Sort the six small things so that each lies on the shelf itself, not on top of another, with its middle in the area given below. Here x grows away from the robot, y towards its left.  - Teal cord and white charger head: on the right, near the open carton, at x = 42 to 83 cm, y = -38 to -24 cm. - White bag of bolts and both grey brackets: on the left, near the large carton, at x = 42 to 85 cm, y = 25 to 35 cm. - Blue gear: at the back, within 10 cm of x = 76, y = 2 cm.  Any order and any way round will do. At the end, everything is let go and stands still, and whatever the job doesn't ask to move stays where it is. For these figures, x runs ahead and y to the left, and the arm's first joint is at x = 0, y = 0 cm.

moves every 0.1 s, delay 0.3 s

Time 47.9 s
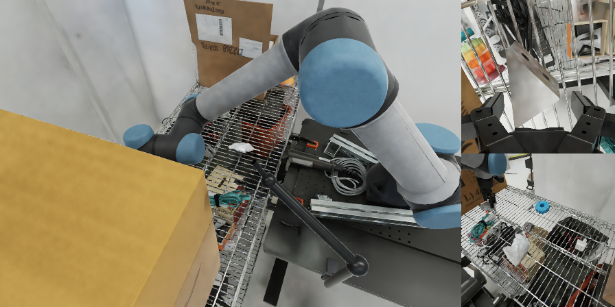C550 R455681347513597481557508582073

R497486500
R497490500
R497491500
R498493500
R498495500
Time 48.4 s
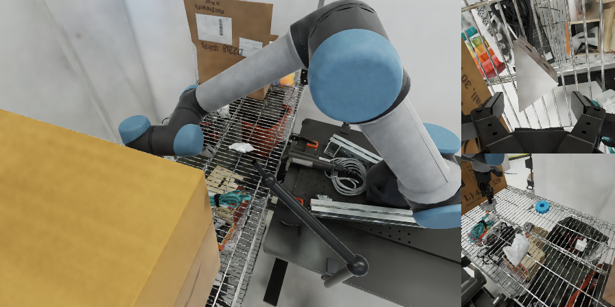C550 R455674347513597481557508582073

R499497500
hold
hold
hold
R501502500
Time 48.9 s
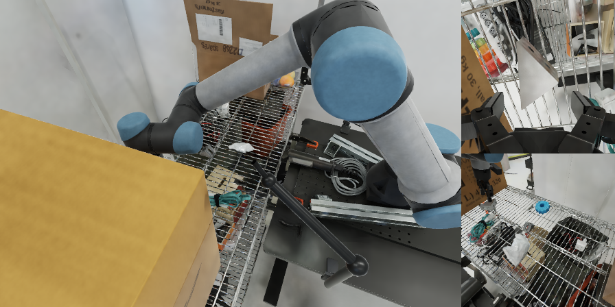C550 R454672347512597481556509582073

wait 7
R504501501501498499500
R514501505502493500500
R529500510503486500500
R546499515504477500500
R562497520505470500500
R574496524506464499500
R581496525506462498500
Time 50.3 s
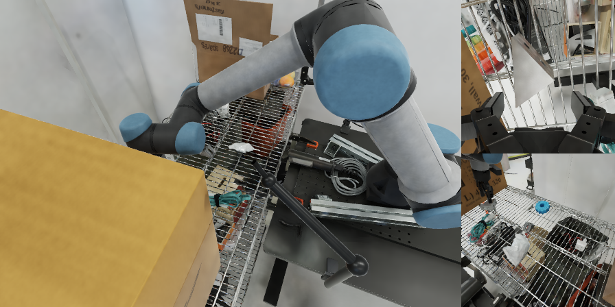C550 R458672348513598483552508585073

R580496524505463498500
R572496521504467497500
R557496516503474498500
R538497511502483498500
R522497507501490499500
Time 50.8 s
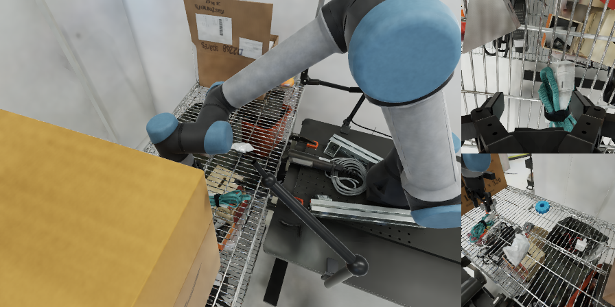C550 R479672355519598494520502598073

R511497504501495500500
R504497503
R501497502
R500497502
R500497501
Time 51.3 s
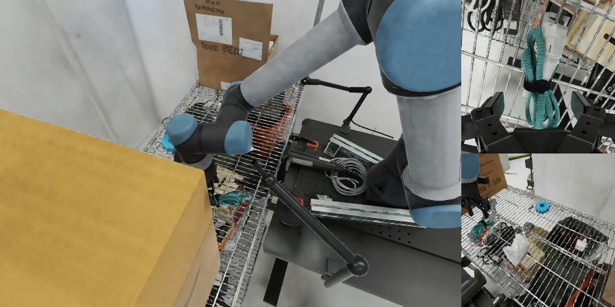C550 R490672358521598500502500600073

R499498501
hold
hold
hold
hold
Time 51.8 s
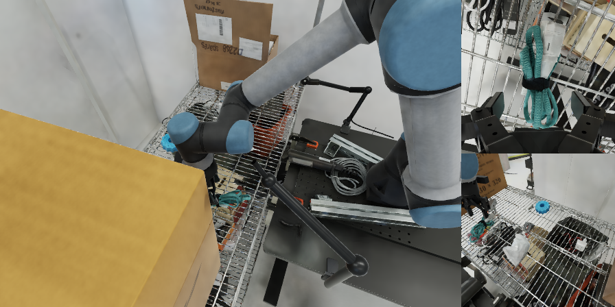C550 R491671359521598500501500600073

R501504500
R502507500499502500500
R503511500
R504514500499503500500
R504519500
R503523499
R503520499
R502522499
